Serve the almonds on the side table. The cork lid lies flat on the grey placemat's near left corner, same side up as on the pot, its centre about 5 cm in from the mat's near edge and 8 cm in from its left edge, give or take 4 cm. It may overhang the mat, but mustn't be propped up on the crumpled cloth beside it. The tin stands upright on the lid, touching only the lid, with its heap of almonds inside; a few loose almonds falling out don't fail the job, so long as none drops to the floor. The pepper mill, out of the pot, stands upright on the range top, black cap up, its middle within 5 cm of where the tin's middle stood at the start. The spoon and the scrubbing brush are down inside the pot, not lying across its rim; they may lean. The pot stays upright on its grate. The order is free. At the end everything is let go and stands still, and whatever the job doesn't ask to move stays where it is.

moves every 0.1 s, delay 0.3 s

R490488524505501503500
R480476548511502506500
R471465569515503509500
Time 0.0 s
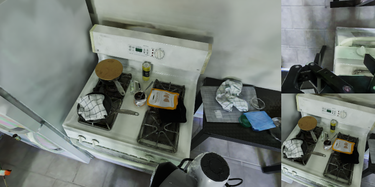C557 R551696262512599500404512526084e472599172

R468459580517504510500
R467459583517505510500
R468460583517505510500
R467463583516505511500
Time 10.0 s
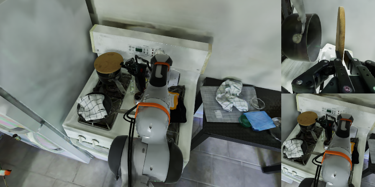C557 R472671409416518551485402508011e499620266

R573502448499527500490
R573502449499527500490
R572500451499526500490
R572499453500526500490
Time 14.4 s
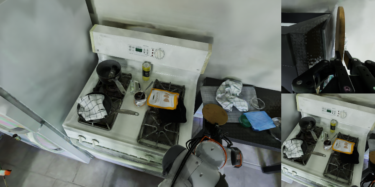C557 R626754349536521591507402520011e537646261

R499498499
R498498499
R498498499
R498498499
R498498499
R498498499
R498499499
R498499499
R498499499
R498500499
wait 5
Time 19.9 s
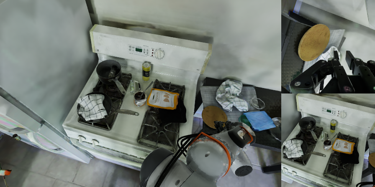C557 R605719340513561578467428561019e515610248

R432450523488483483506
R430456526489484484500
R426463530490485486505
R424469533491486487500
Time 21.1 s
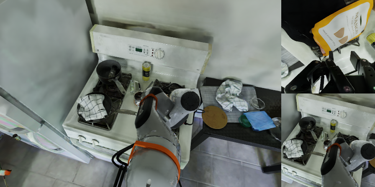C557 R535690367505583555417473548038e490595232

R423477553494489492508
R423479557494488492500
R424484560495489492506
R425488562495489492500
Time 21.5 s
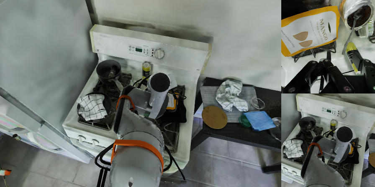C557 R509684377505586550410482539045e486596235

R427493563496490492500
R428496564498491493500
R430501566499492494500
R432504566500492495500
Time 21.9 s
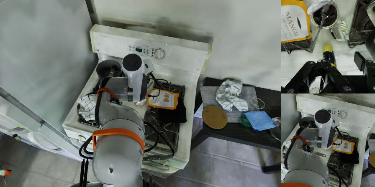C557 R486680389505589545405491529052e481600243

R433507567501493495500
R433509567502493495500
R432511567503493496500
R431512567503493496500
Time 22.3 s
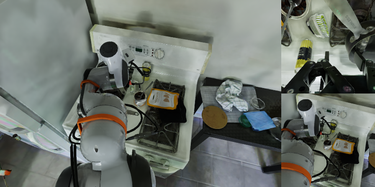C557 R466680402506590544402496521052e474609256

R450509553503495497500
R468505539503497498500
R484502526
R492498517
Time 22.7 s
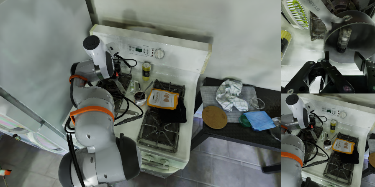C557 R449684416507589545401500515052e468621268

R495497513
R496497510
R495497510
R495495508
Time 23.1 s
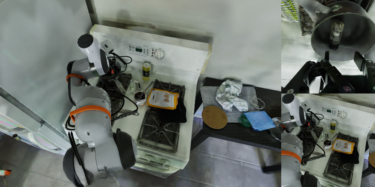C557 R446685420508589546401501515052e465629273

R495493506
R496493503
R498495500
R498498499
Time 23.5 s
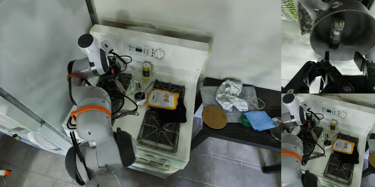C557 R445685423508588547401502515052e465632275

R499500498
R499501498
R500501498
R500501498
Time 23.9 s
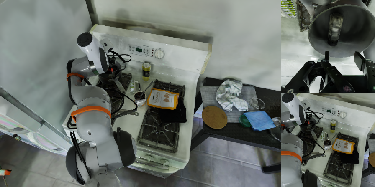C557 R445684423508588548401501515052e465633275

R500501498
R500501498
R500501498
R500501498
R500501498
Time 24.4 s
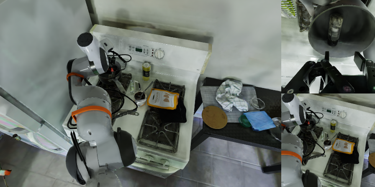C557 R445684423508588547401501514052e465633275

R500500498
hold
hold
R500499499
R500498499
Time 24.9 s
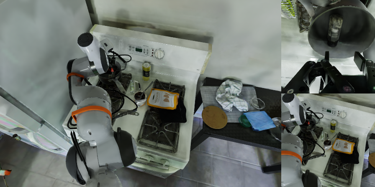C557 R445685423507588547401501514052e465633275

R501510503500501496500
R503522508501501492500
R504533513502501489500
R505539517503502486500
R504539520504502488500
R502536522505502491500
R501532522506502494500
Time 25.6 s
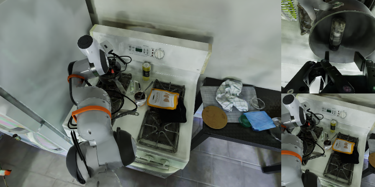C557 R446692423512588545401507513052e464636276

R502530521506502495500
R501526520506502496500
R501524519506502497500
R501522518506502497500
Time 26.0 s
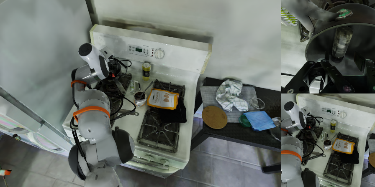C557 R447703425517588545402512513052e463642279

R502520517505502497500
R502513516505502497500
R501506515505502498500
R500501514506502498500
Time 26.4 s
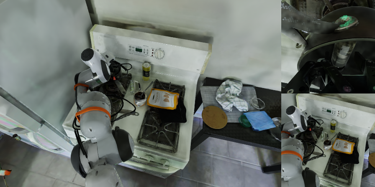C557 R448711427517588545402513513052e463646280

R499499513505502498500
R499499511505502498460
R499500510505502498460
R499500508504501498460
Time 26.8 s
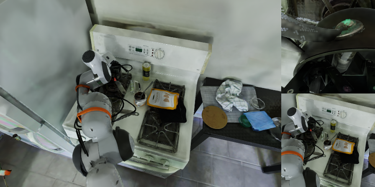C557 R448713427517587545402513513052e463648281

R498498505504501498460
R498498503503501498463
R498498502503501499463
R498498501502500499463
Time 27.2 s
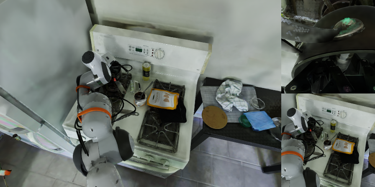C557 R448713429519586547402513515037e463649281

R498498501
R498498501
R498498501
R498498501
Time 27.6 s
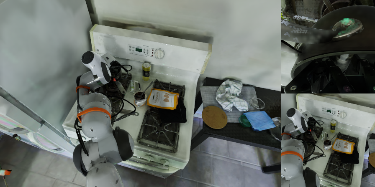C557 R448713429519586547402513515037e462649281

R498498501
R499498500
R499498500
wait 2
R500498499
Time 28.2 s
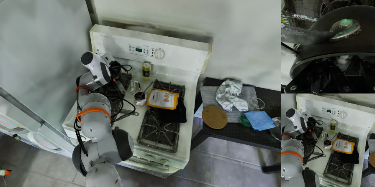C557 R448713429520585548402514515037e462649281

hold
hold
hold
hold
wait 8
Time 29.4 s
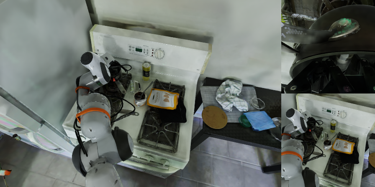C557 R448713429520585549402514515037e462649281

hold
R499485497
R498469494
R497455491
R496447487
R497442479499503500490
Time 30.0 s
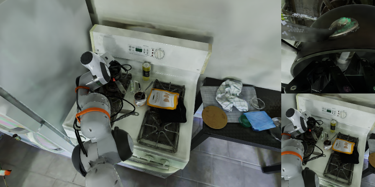C557 R447710429520585549402514515037e462647280

R498440472500505501490
R501445456501513503490
R505452441501519504490
R510466421502528507490
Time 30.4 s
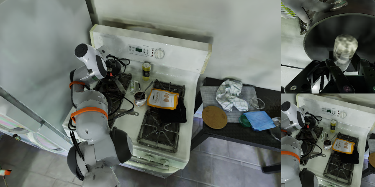C557 R446693426520584550402513517037e461637276

R513478405503534509490
R515487394504538510490
R516495388504539512490
R518503385504540512490
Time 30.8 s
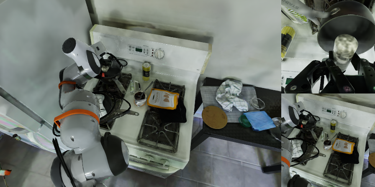C557 R447677411528583549409506542037e460619263

R518500388506540512490
R520499393507539512490
R521498398508539513490
R526502403509539513490
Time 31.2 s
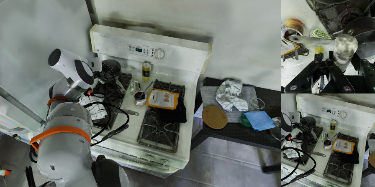C557 R452675381539583539435495576037e465602242

R530506407509539512490
R532511412510538511490
R532514416510537511490
R529521432509531509490
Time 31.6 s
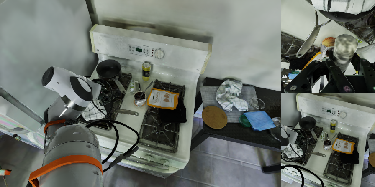C557 R459678351544585528473483595037e477593225

R528527446508526508490
R524537471507518506490
R520546491506511504490
R515553508505506503490
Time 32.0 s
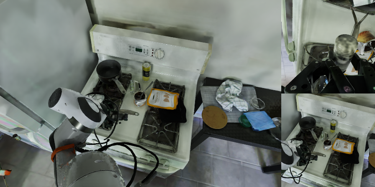C557 R469688326545588517508477597037e489591214

R514557518504503502490
R510550523503502501490
R508543524503502500490
R504532524503501499490
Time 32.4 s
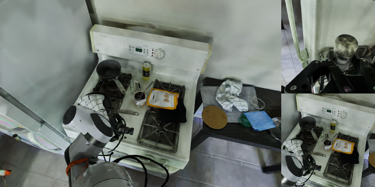C557 R474705320543589516517475595037e491591212

R502524524503501499490
R501514524503501500490
R502507524503501500490
R502500524504501500490
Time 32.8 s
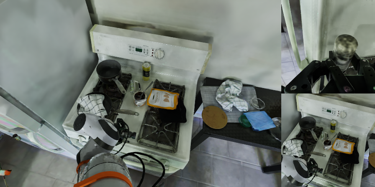C557 R476719320543589515517475595037e486591219

R502496523504501500490
R502495522503501500490
R502495521503501500490
R502495521503501500515
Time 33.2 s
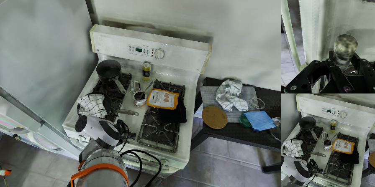C557 R476722320543589516518475595037e483592222

R502495520503501500515
R501496516502500499515
R500497510501500499509
R499500504
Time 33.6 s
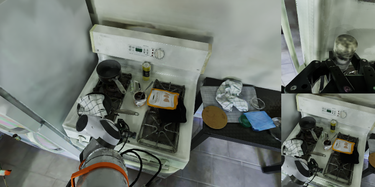C557 R476721323543589517518473595042e483592223

hold
R499501497
R499500497
R499500497
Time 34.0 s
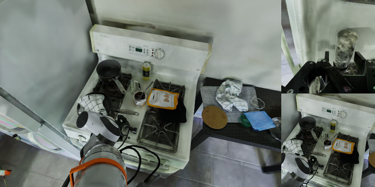C557 R477721326544588518518472594052e481592224

R500500497
R500500497
R500500497
R500500497
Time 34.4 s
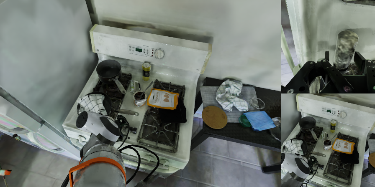C557 R476721326544588518518472594052e481593224

R501500497
R501500497
R500499497
R500499498
R500499498
R500499499
R500498499
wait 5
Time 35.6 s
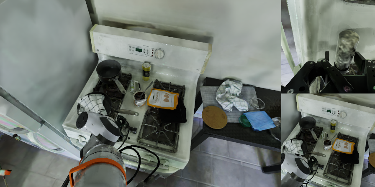C557 R476721326544588518518472594052e481592224

hold
R500487500
R500472500
R498450496
R496433494
R495420493499497501500
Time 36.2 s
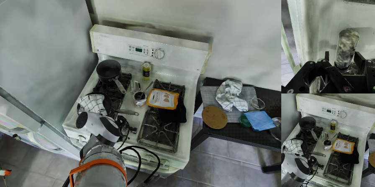C557 R477719325544588517519472594052e483592221

R495413493498494501500
R501421510496486501495
R507431527493478500495
R516449551490469498490
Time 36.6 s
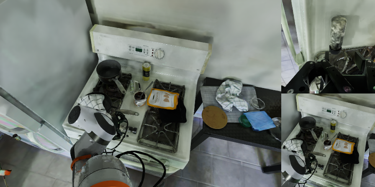C557 R476698323545588518518472594052e490591212

R522463570487463497494
R527479581486461496492
R527490590487462495500
R528505592490465495495
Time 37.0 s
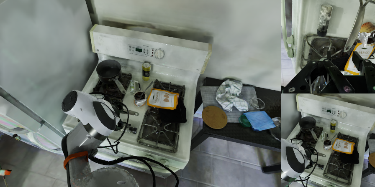C557 R479678332539589523491479597040e494591208

R527516592491469494500
R529526590492472494500
R530531589493474493500
R531533589494475493500
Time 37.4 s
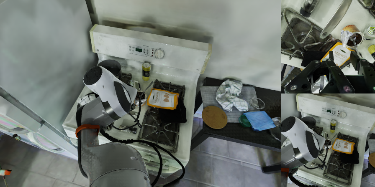C557 R488676352530592525457489590035e488592219

R532534589495475493500
R523525569497482494500
R513517549499488494500
R503508531500493496500
